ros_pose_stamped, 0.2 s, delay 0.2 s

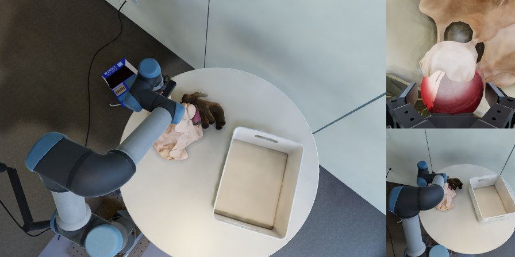R 584 236 44, 0 0 -100, -99 -12 0, 85. Camera 302 -170 1263, 20 15 -97, 59 -81 0
pose: {position: {x: 0.5844, y: 0.2359, z: 0.0439}, orientation: {x: -0.748, y: 0.664, z: 0.001, w: 0.000}}
gripper: {position: 0.0850}

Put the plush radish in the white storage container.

pose: {position: {x: 0.5845, y: 0.2359, z: 0.0406}, orientation: {x: -0.747, y: 0.664, z: 0.001, w: 0.000}}
gripper: {position: 0.0267}
